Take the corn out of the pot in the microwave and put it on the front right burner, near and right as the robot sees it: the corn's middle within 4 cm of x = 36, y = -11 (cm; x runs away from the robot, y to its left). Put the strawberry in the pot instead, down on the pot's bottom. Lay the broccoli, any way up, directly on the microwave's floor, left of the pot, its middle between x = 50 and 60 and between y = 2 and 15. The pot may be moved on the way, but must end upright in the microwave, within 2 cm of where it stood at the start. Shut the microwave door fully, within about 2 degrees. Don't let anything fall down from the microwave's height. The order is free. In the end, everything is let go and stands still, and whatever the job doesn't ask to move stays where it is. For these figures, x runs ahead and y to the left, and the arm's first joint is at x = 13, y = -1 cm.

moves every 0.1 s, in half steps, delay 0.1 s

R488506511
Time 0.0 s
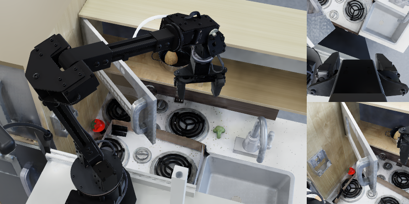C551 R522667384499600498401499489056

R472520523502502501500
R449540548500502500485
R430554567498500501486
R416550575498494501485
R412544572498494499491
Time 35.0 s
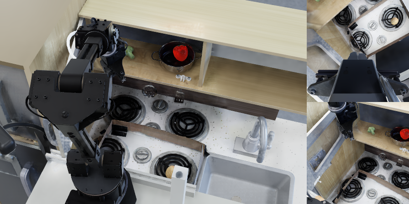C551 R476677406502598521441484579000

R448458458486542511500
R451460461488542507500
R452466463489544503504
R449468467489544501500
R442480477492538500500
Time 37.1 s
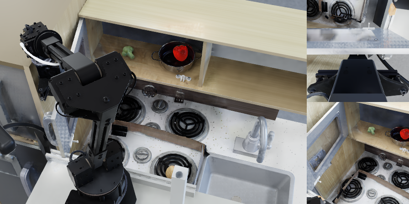C551 R446677392501600501509499600000

R517498499501496502500
R534494497501490502500
R554494495499482502500
R568492495501478502500
R577496500501474502500
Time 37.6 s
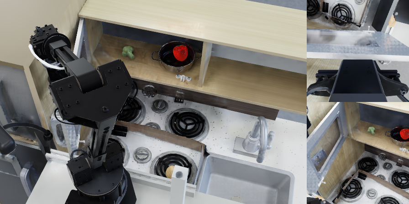C551 R451678391501600500498500600000

R580494504501470502500
R588498513503470497500
R592502520504466493500
R603504532510460480500
R613504541517456470500
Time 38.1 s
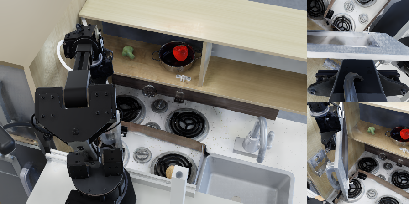C551 R474678394506600503459499591000

R611502555522452467500
R606502564524450467500
R593506567524454474500
R582506568527460479500
R570506560523466484500
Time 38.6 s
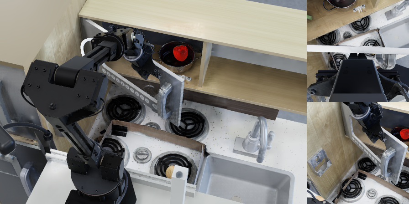C551 R498679410525591534420500559000

R560506553518472489500
R547504545512480493500
R543502539508488494500
R533502537501490498500
R525502534498492501500
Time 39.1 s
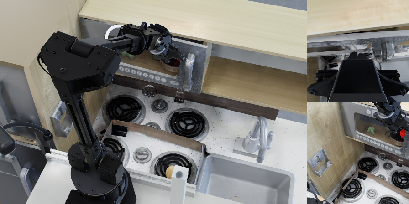C551 R508680424521583551408500538000

R520500525500494500500
R516500515
R512500508
R510498503
R510496501
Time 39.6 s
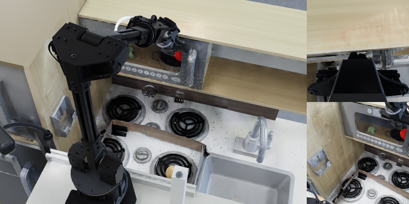C551 R510681428519584551406500535000

R508496502
R510496503
R508496502
R506496500
R506496502
R504498501
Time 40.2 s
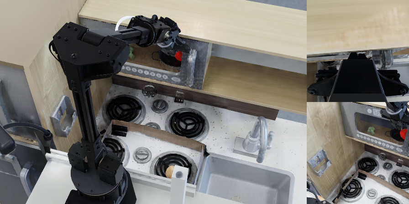C551 R511681428519584551406500534000

hold
hold
R494492484500500500514
R487484465500500500509
R481480451500498500517
R476472445500498500512
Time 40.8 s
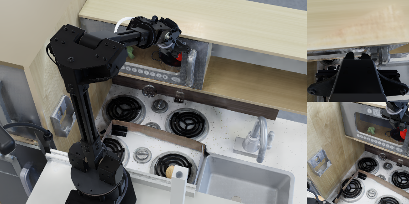C551 R511679426519584551406500535012

R477472443501500498521
R477474441501500498515
R481478451501500498514
R486484463501500498508
R492492479
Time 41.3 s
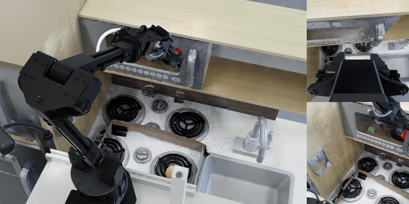C551 R506674414519584552406500535040

R495498488
R496500493
R495500494
R496502493
R496502493
R497502495
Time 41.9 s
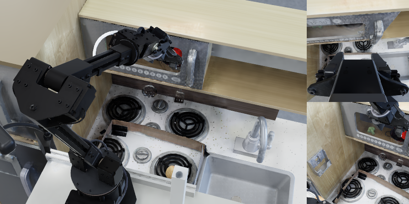C551 R506673412519583552406500535042

hold
hold
hold
hold
hold
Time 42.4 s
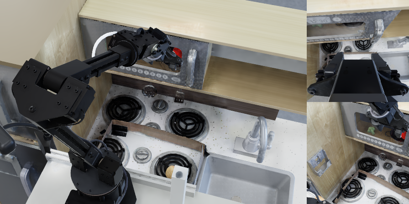C551 R505673412519584551406501535042

hold
hold
hold
hold
hold
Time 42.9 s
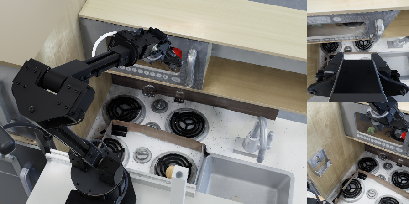C551 R505673412519584551406501534042

hold
hold
hold
hold
hold
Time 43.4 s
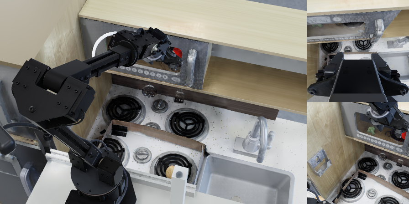C551 R505673412519584551406501534042

done
